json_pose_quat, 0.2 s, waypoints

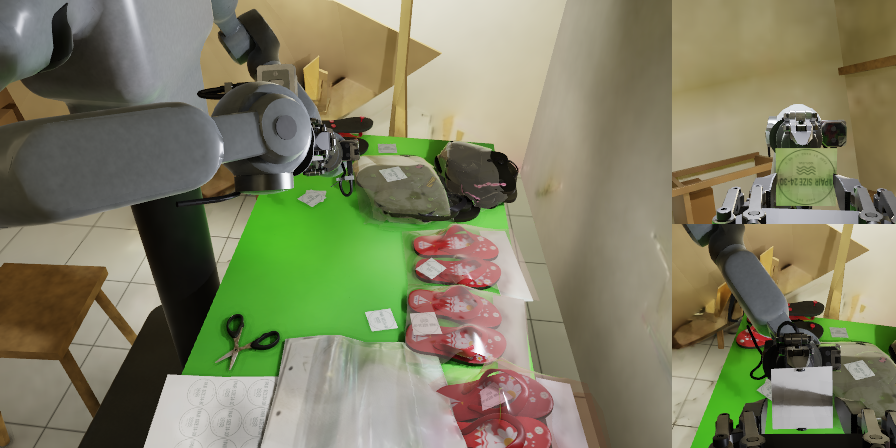R 272 -52 321, -5 83 -56, 99 12 9, 56. L 271 -35 312, 5 -83 56, -15 55 82, 48. Camera 417 -737 748, -11 76 -64, 99 14 0
{"right": {"position": [0.272, -0.052, 0.321], "rotation": [0.323, -0.570, -0.674, -0.341], "gripper": 0.056}, "left": {"position": [0.271, -0.035, 0.312], "rotation": [0.880, 0.468, -0.011, 0.078], "gripper": 0.048}}

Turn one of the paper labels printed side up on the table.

{"right": {"rotation": [0.323, -0.571, -0.674, -0.340], "gripper": 0.059}, "left": {"rotation": [0.880, 0.468, -0.010, 0.078], "gripper": 0.044}}
